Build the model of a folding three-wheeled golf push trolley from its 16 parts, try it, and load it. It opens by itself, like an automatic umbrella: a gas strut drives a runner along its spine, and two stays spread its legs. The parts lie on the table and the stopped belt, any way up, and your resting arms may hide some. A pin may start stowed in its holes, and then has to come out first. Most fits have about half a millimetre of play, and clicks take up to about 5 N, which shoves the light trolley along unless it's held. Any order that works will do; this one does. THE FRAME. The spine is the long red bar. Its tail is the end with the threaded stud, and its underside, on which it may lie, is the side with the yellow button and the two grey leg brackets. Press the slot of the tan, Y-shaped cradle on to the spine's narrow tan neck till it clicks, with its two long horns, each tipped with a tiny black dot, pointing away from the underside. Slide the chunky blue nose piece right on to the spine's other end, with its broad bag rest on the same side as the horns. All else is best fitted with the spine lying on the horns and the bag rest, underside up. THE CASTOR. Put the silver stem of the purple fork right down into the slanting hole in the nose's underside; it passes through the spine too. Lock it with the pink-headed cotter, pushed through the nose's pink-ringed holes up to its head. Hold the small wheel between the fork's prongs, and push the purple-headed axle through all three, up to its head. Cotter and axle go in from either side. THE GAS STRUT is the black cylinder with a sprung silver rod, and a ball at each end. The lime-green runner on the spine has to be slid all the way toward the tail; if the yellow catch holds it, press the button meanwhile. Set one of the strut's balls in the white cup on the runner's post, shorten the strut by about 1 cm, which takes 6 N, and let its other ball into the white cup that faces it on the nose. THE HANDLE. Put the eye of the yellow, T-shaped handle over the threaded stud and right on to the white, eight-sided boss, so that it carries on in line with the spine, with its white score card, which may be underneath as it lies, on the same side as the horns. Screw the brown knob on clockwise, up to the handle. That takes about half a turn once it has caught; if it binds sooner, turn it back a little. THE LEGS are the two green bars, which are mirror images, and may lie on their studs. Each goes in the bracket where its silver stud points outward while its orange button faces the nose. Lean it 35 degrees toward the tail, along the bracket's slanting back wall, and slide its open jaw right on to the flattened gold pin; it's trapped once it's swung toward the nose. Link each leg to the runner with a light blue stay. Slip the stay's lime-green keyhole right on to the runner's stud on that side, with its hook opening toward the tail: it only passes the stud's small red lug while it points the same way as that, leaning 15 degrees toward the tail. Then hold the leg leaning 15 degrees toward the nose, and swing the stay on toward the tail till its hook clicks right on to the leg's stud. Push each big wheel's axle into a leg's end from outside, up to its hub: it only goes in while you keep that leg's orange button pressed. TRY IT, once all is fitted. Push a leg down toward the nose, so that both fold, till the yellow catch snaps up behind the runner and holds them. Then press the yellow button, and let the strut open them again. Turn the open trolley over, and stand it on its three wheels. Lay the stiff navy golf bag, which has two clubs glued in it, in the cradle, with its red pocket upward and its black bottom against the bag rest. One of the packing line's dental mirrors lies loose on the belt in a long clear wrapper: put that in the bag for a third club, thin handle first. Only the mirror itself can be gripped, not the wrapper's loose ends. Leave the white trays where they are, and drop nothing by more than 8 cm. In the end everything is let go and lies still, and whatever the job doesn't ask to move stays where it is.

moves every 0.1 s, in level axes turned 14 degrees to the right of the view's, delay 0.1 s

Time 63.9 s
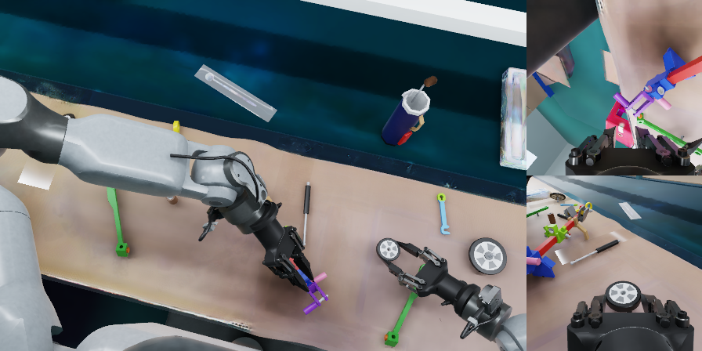C559 R566685304424551540553513584052e640570228 L530660272567559455512552585029e395576292

R485469476480503518490 L506487485474478507500
R484474472479503518490 L505489486474479507500
R483479469478503517490 L504491487473479508500
R482480467478502517490 L503492487472480508500
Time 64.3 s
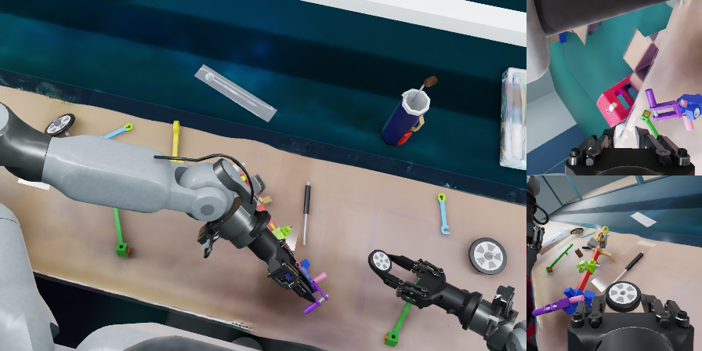C559 R559673294414541530548550572052e640567221 L532656268576550458479580556029e389582286

R481482464477502518490 L503493487471481507500
R481482464477503518490 L503495488471482507500
R481484463477502518490 L502497489471483508500e495504494
R480483463476502518490 L501498489470483508500
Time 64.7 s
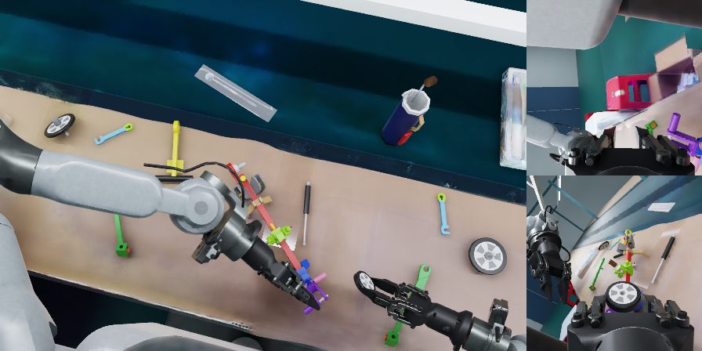C559 R552665280406525522533582548052e640567221 L533653264583541461460591509029e386586282

R479487466476502518490 L500500489469484508500
R479488468477502518490 L499502490469485508500
R480497475479501516490 L498503492469486508500
R482504483482501513490 L498503492468486507500e493514486
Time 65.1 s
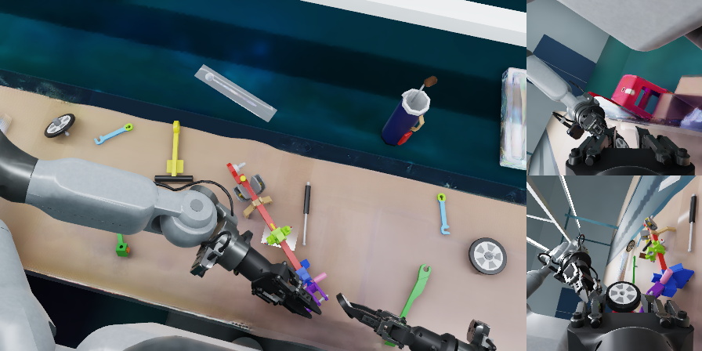C559 R544659268402506521510598516052e640570227 L533652261588533465454578458029e384588279

R484511492488500508490 L498505493468487507500e493516485
R487515498493499505490 L498504495467487507500
R493510500498499502490 L497506498468488507500
R497504498 L496508497467489507500
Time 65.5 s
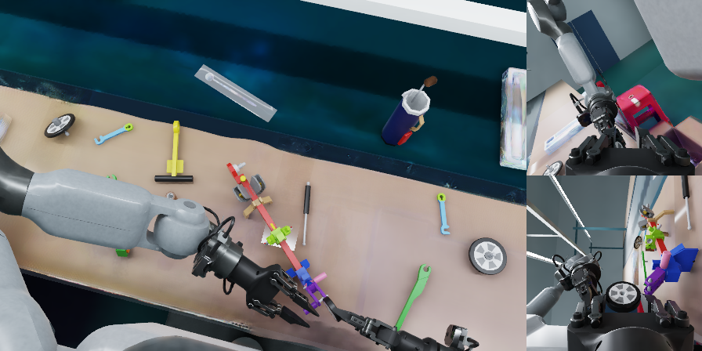C559 R539663265402499521499600502052e638576237 L533653258592525468460543419029e382592274

L495511497466490507500e496514487
L494511498467491506500e495515485
L494511501467490506500
L494512502466491506500
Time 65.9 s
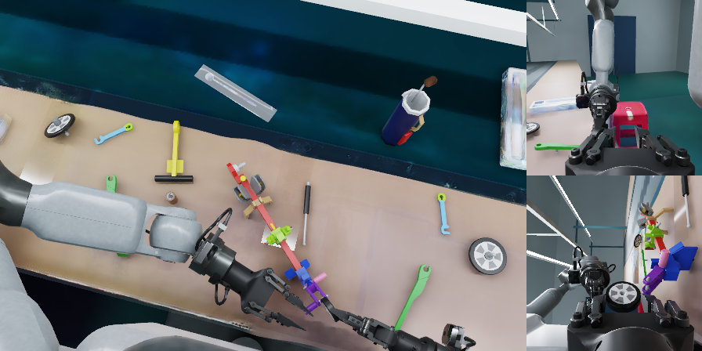C559 R538664265402499521499600501052e638577238 L531656256594518471472494404029e380597270

L493514501465493506500
L492516502466493506500
L493516503466494506500e500517487
L493517503465495505500e500519485
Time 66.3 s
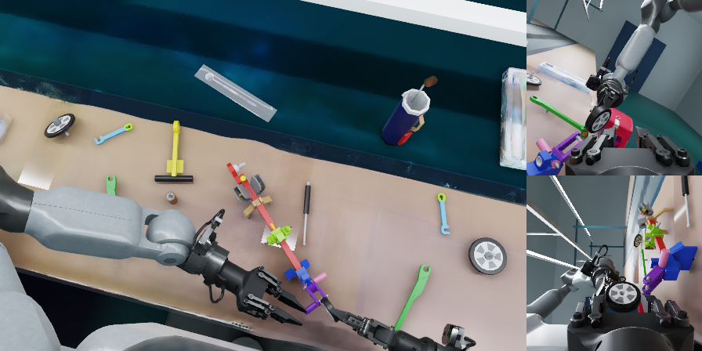C559 R538664265402499521499600501052e638577238 L528660256596512475485445418029e380600268

L493518508465494505500
L493520508465495505500
L494519508466496504500
L495520508467497505500
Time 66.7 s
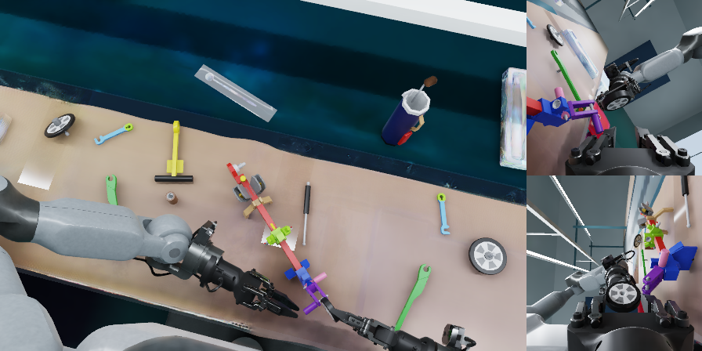C559 R538664265402499521499600502052e638577238 L525666258597505477495410457029e381607264

L498520507472498504500e507517493
L500518506477498503500e508518493
L508514506487498501500
L514510503497500500500
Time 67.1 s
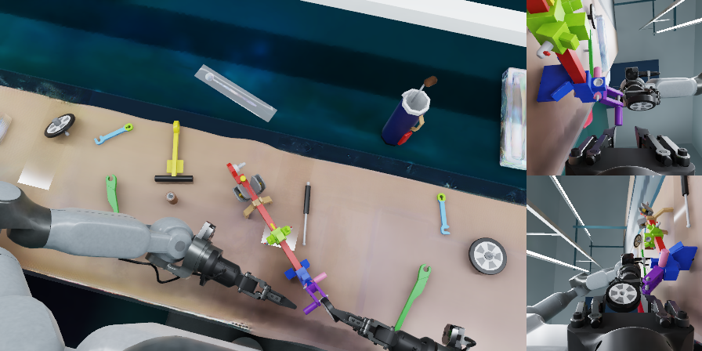C559 R538664265402499521499600502052e638577238 L525672260598502479501400493029e384613262

L511504501
L503502501
hold
hold
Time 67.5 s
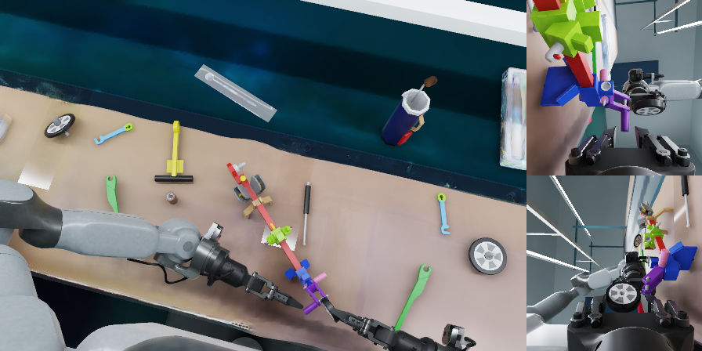C559 R538664265402499521499600502052e638577238 L528674261598502479501400495029e387615264

hold
L508500499
L515500498
L520499496500500499500
L520499497
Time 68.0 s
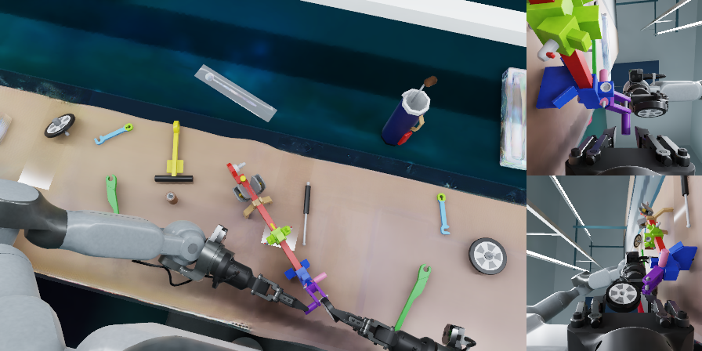C559 R538664265402499521499600502052e638577238 L532674260598502479501400495029e389617264

L517500497500500499500
L515499498
L508501498500500499477e504507496
L503499499500500499477e501505495
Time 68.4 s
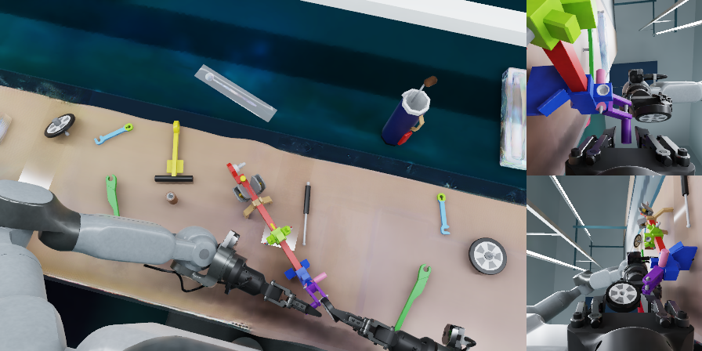C559 R538664265402499521499600502052e638577238 L538674259598501479500400494025e393620265

L500500500500500500486
L500500501500500500495
L500500500500500500495
L500500500500500500495
L498500498
L497500496
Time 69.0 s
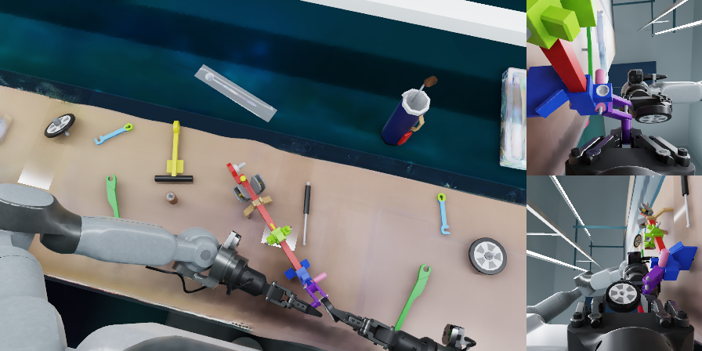C559 R538664265402499521499600502052e638577238 L538674259598500479499400494012e393621264

L495500494
L493501493
R498504502 L493501491
R497506503 L494502491
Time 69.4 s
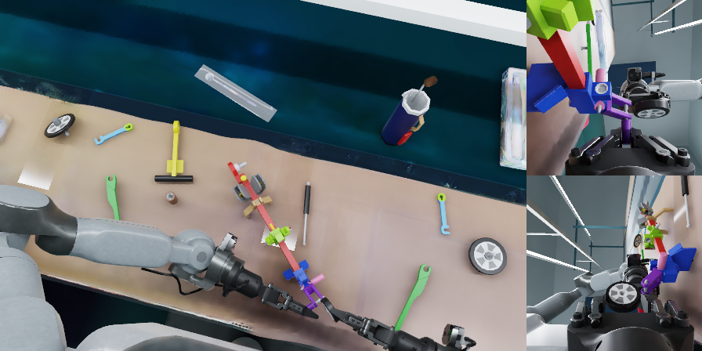C559 R538664265402499521499600502052e638577239 L537674257598500480499400494012e392621263

R496506502 L494501492
R497504501 L496501494
R498501500 L496502495
L496502495
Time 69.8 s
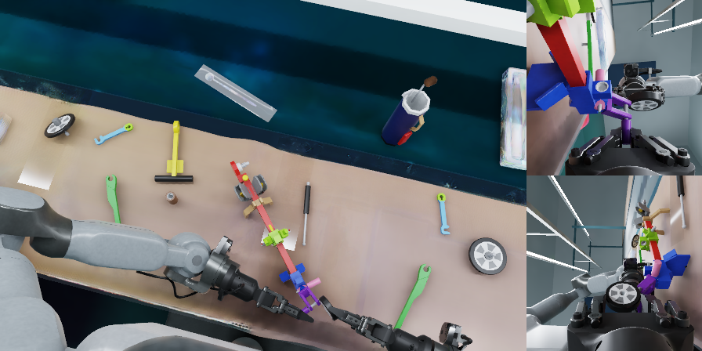C559 R538666266402499521500600502052e637579241 L535674256598500480499400494012e390620262

L495502494
L495502493
L497502494
L498502496
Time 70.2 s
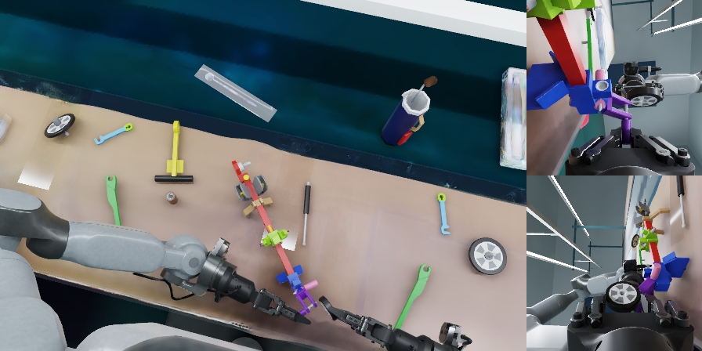C559 R538666266402499521499600501052e637579241 L534674254598500480499400494012e389620261

Re501502495 L499501497
Re501502495 L499501497
L499502497
L499502498
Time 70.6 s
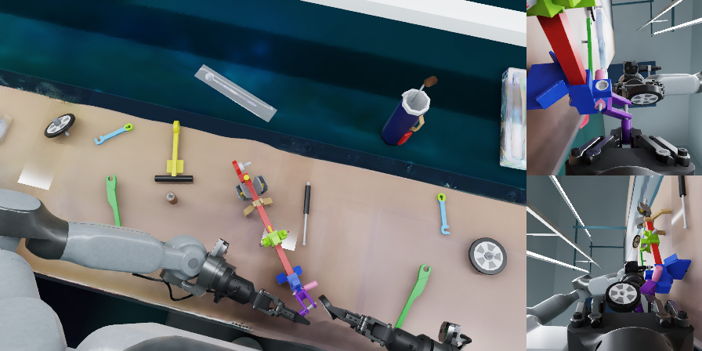C559 R537666266402499521499600502052e637580240 L533674254598500480499400494012e389619261

L499501498
L499501498
hold
hold
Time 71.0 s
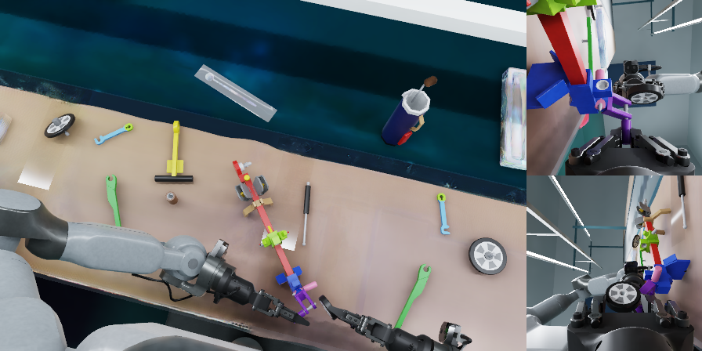C559 R537666266402499521499600502052e637579239 L533674254598500480499400494012e389619261

hold
R497498500497500497490
R494497499494500493490
R492491501493501491490
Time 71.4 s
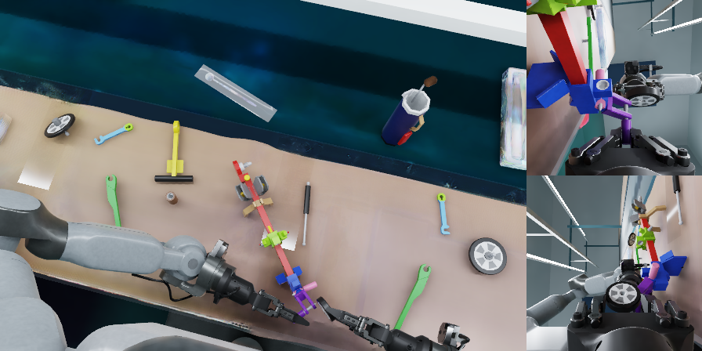C559 R536667265402503520503600497052e638577237 L533674253598500480499400494012e389619261

R490489501491502489490
R494490503495502493490
R493491503496501495490
R493498501494501492490
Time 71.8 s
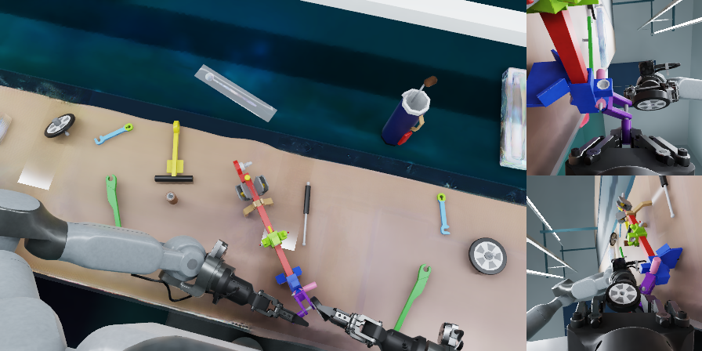C559 R533665264404519520516598486052e640569225 L533674253598500479499400494012e389619261

R493494503495501493490
R494495503495501494490
R494497504496502494490
R494497502496501495490
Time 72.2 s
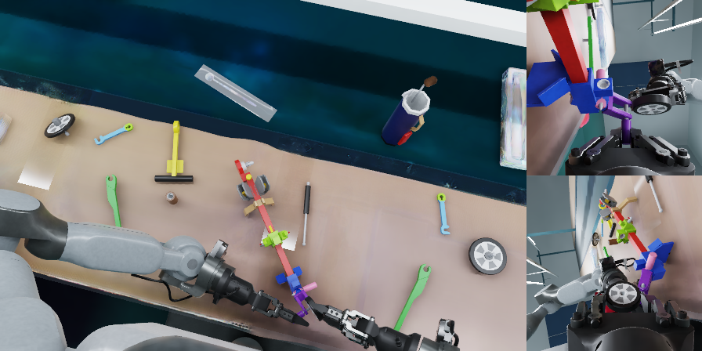C559 R530665264407531518526594477052e640565218 L533674253598500480499400494012e389619261

R496497501497501497490
R497498503498501497490
R496500502497500496490
R497498502
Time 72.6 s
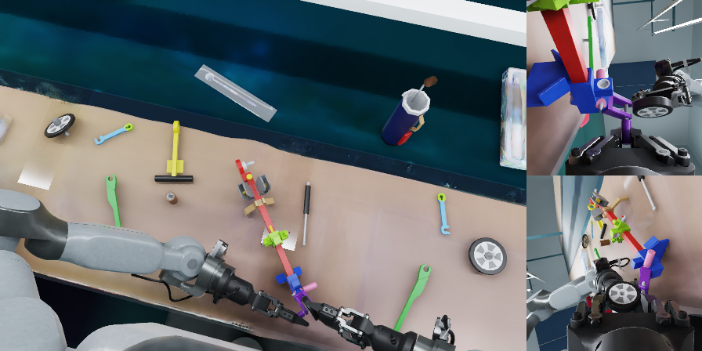C559 R529665264409538517532590472052e640563215 L533674253598500480499400494012e389619261

R498497503
R500499502
R500499502
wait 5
R499500499500501499490
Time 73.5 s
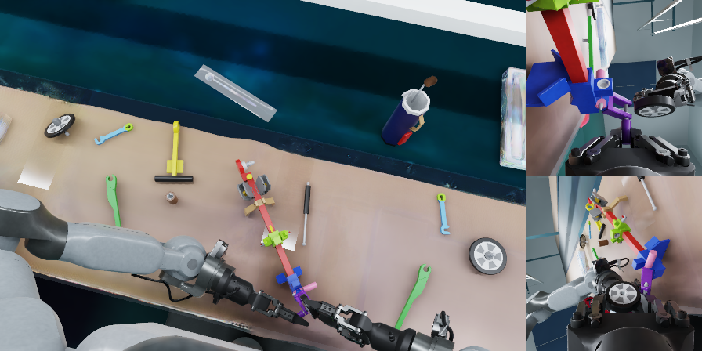C559 R528664264409539517533590471052e640563214 L533674253598500480499400494012e389619261

R499501499501502498490
R499502498
R500504497
R501505497
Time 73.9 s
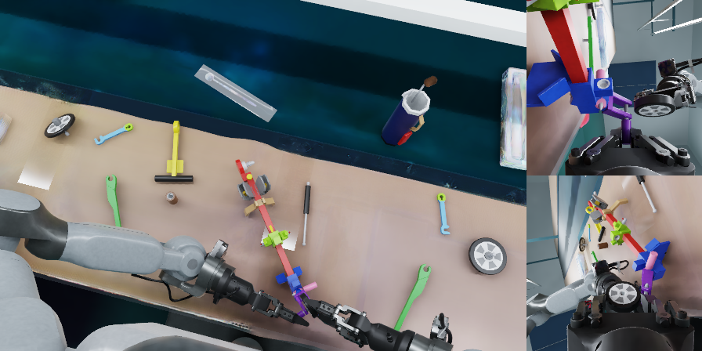C559 R528664264410540519534590472052e640563213 L533674253598500480499400494012e389619261

R501506498
R501505498 L499500499
R500503498 L498500498500501500490
R501503499 L497500497
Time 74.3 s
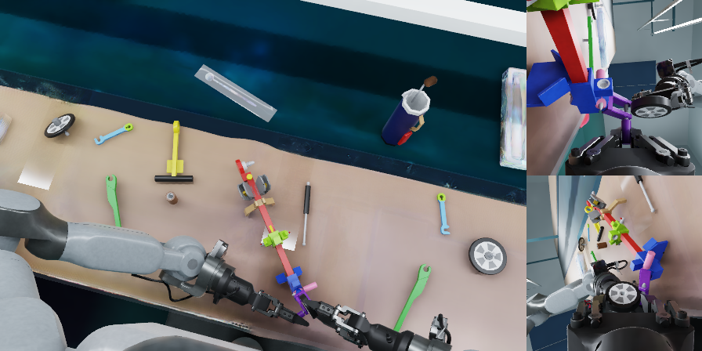C559 R528665264410540519534590472052e640563214 L533674253598500479499400494012e389619261

R501502499 L496501496501502500490
R501502499 L495501495
R501503499 L495501495500502500490
R501502500 L495500496
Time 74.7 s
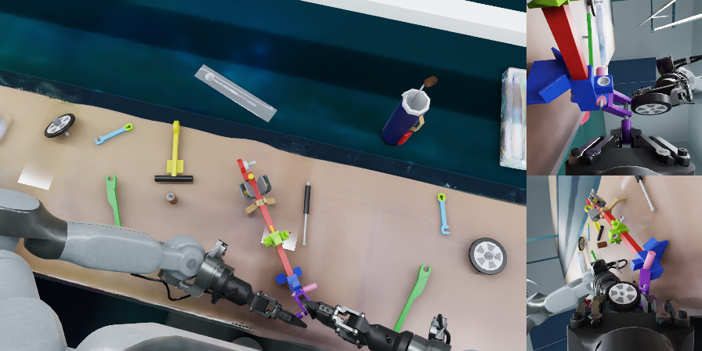C559 R528665264410540518534590472052e640563214 L532675252597500477499400494012e389619261

L495500497501502500490
L496500498
hold
hold
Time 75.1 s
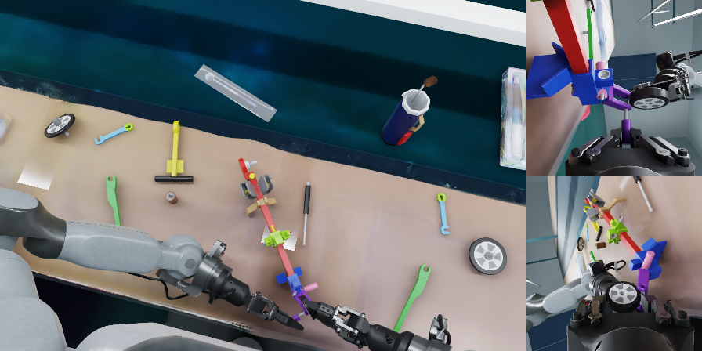C559 R528666264410540519534590471052e640563214 L531675251597501476499400493012e388619261

hold
hold
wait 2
L498500498
L497500496500499499490
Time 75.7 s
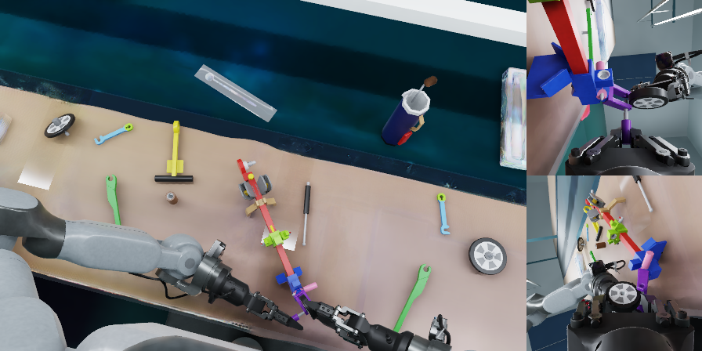C559 R528666264410540519534590471052e640563214 L530675250597501475499400493012e388618261

L496500495
L496501494
L496501495500499500490
L496500495
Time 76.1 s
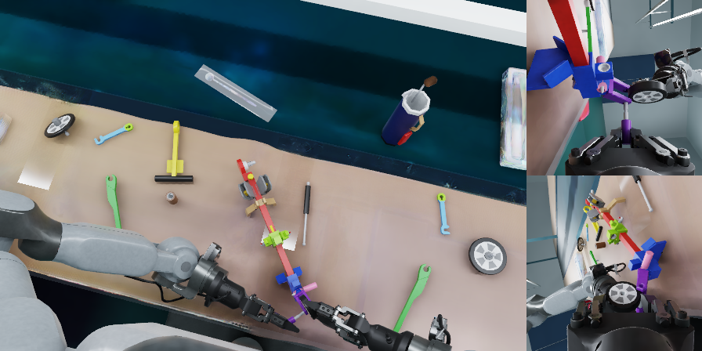C559 R528666264410540518534590471051e640563215 L529675249597500476498400493012e387618260

R501504500 L498500497
R502509499
R502512498 L501498500
R501511497500500499490 L501498500
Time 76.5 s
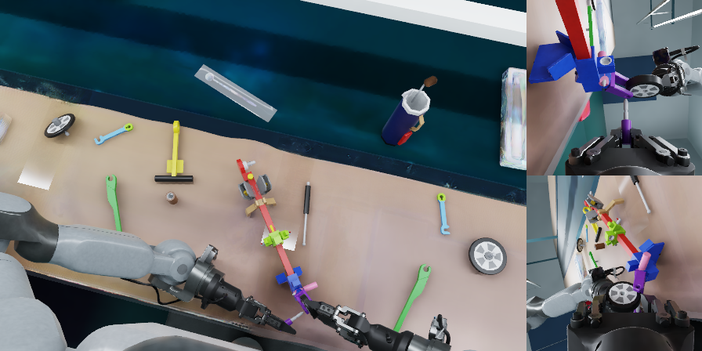C559 R528668264410540519534590472051e640564216 L528675248597500477499400493012e386618259

R501508498
R501506498
R501506499
R501506498
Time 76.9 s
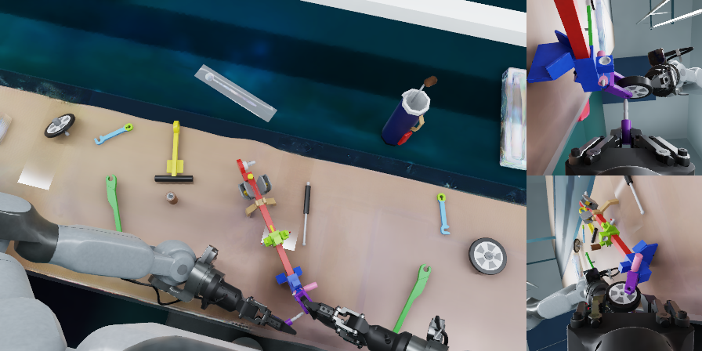C559 R529671264411541519535589472051e640565219 L528675248597500477499400493012e386618259

R501506498
R501505498
R501505499
R501503499
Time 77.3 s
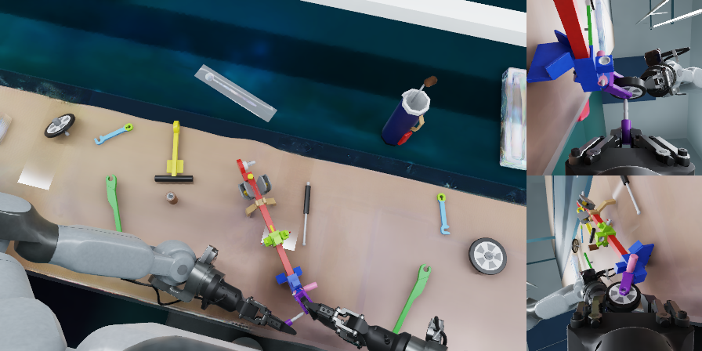C559 R529673264411541519535589472051e640566221 L528675248597500477498400493012e386618259

R500502499
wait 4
L500500501
R499499500499502501490 L500499502499501501490
hold
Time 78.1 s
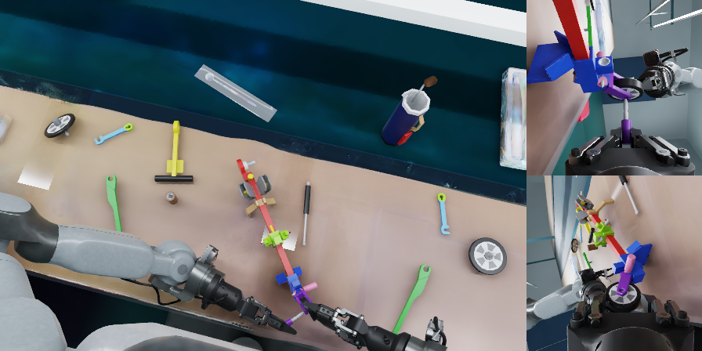C559 R529673263411541519535589472051e640567221 L528675248597500477498400493012e386618259

L500498501
L499499500
hold
hold
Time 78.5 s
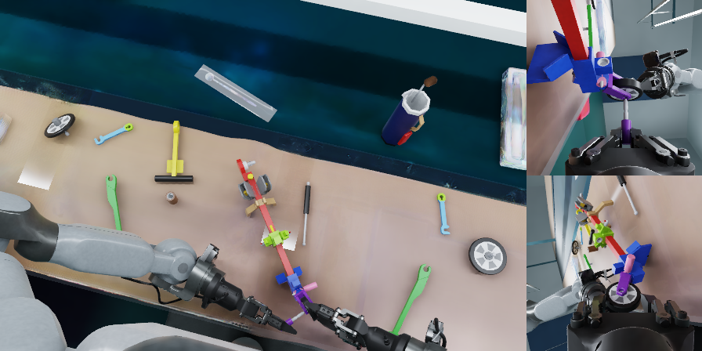C559 R529673263411540520534589470051e640567221 L528674248597501476499400494012e386617259

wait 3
L501500501500501500490
L502500503500502500490
L504500504
L505500505
L505499504
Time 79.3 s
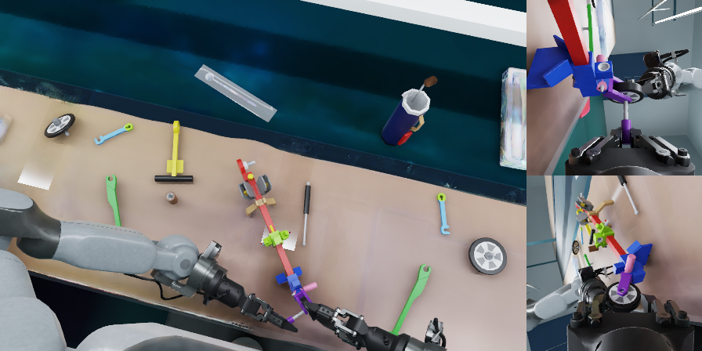C559 R529673263411540520534589470051e640567221 L528674249597501474499400494012e387617261

L504500504
L502500502
hold
hold
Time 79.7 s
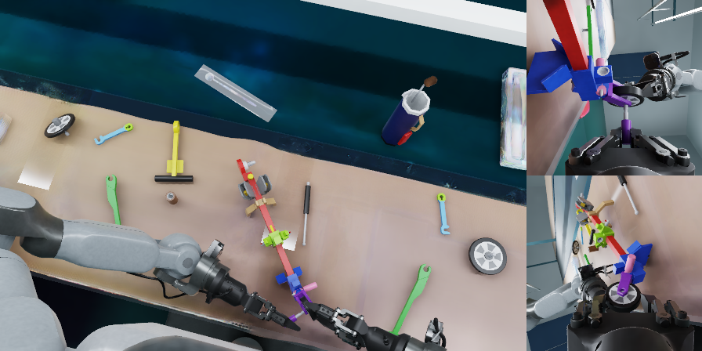C559 R529673263411540520534589470051e640567221 L529674250597501474499400494012e388618261

hold
L502500502
R500500500499502501490 L503500503
L503500504500501500490
L503500504
L502500503
L501500502
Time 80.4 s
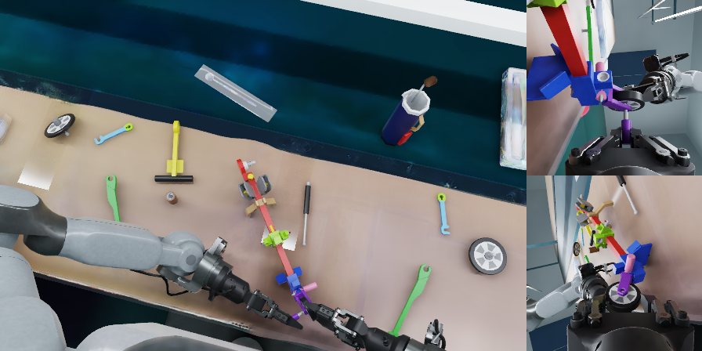C559 R529673263411540521532589469051e640567221 L530674251596501473499400494012e389618262

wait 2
L501500501500501500490
L501500502
L502500503
L502500503
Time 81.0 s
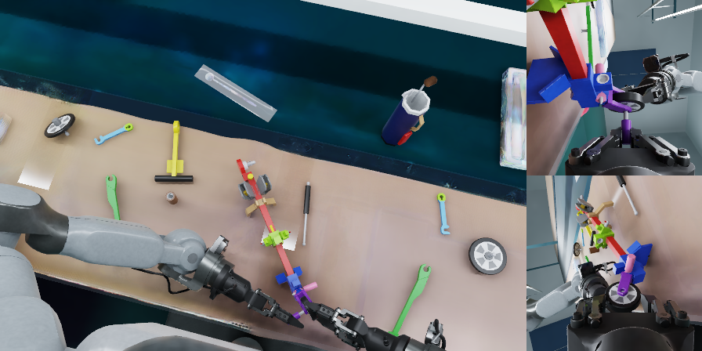C559 R529673264411540521532589469051e640567221 L531674251596501473499400494012e389618263

L503499504
L504498504
L505499504
L506500505
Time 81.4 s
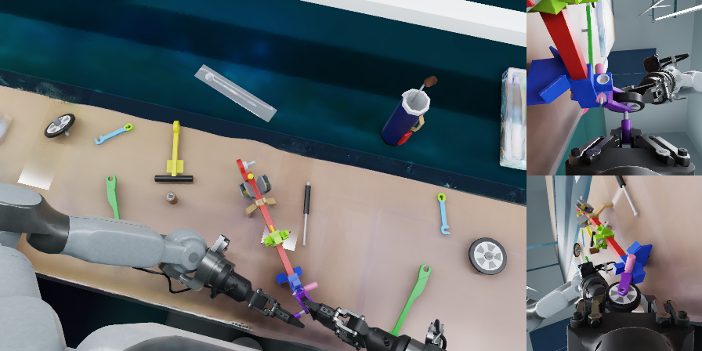C559 R529673264411540522532590469051e640566221 L531674252596501472499400495012e389618263

R498500499 L505500506
R497499499 L505500507
R497499498 L505499508
R497499498 L505498507
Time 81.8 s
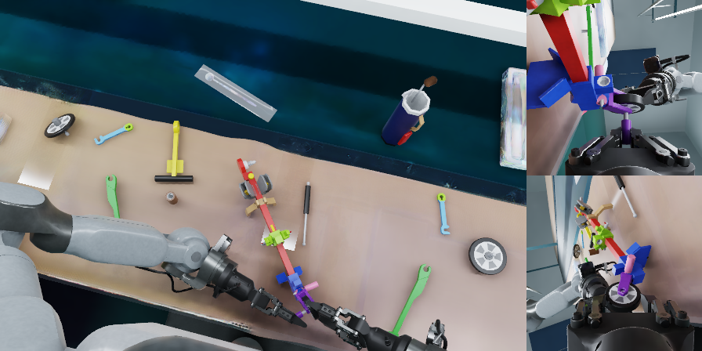C559 R530673264411540522532589469052e640566221 L532674252596501472499400495012e390619264

R497499497 L504498507
R497498497 L504498506
R496498497 L504498506
R496498497 L503498506
R496498497 L503498506
R496498497 L503498506
R496498496 L503498506
R496498496 L503498506
R496498496 L503498506
R496498496 L503498505
R496498496 L503498505
R496498496 L503498506
R496498496 L503498506
R496498496 L502498504499500501490
R496498496 L501498503498501502490
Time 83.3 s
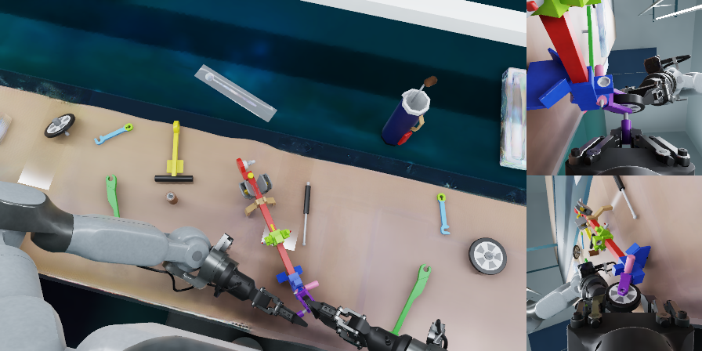C559 R530674264411540523532589469052e640566221 L532674252596501472500400496012e391619264

R496498496 L502497504
R496498496 L503497505
R498499497 L503499503
L503501501
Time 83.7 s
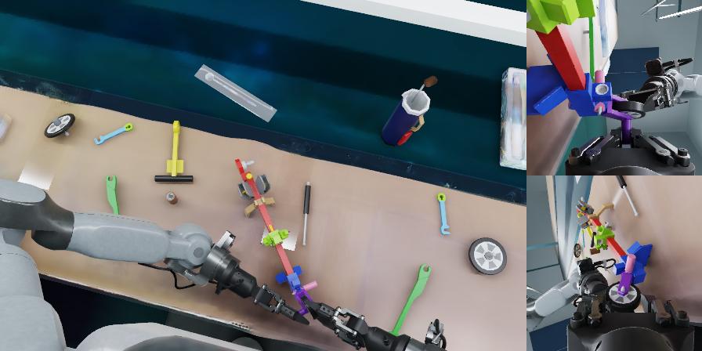C559 R529673264411539522532590469052e640566221 L533674254596502471501400497012e391618265

L503502503
R499500498 L502502504
R498499498 L502500505
R498499498 L502498506e502496507
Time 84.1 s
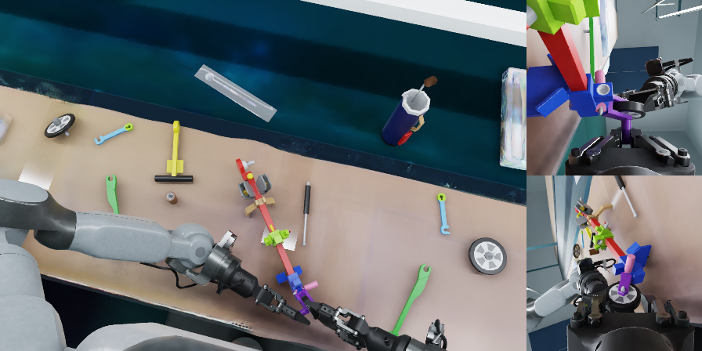C559 R529673264411540522532589469052e640566221 L533674254596502471501400497012e392619265

R498499498 L503499506e503496508
R498499498 L504500506
R497499498 L504499506
R497499497 L503499506
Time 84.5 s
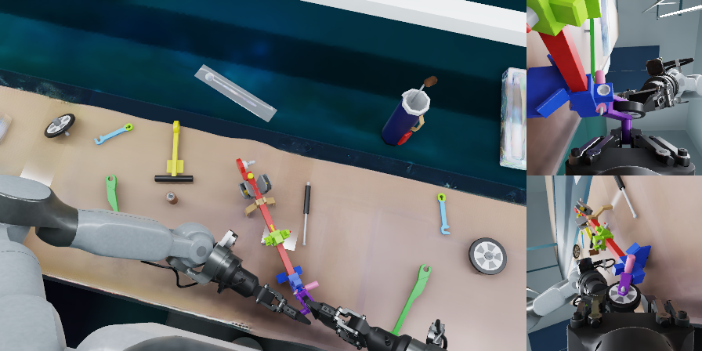C559 R530673264411540522532589469052e640566221 L533674254595502470501400497012e392618267

R497499497 L503499505
R497498497 L503499505
R497499497 L503499505
R497499497 L503499505
R497499497 L503499505
R497499497 L503499505
R497499497 L503499505
R497498497 L503499505
R497498497 L503499505
R496499497 L503499505
R496499497 L503499505
R498499498 L502499503
R499499499 L500499501
L500499501500500500514
L500499501500500500509
L501500501500500500507
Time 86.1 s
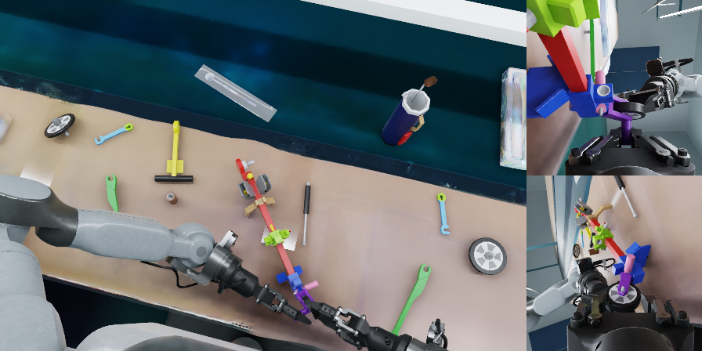C559 R529673264411540522532589469052e640566221 L534674254596502471501400497017e392618267

hold
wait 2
L490500502
L480500505
L471501509
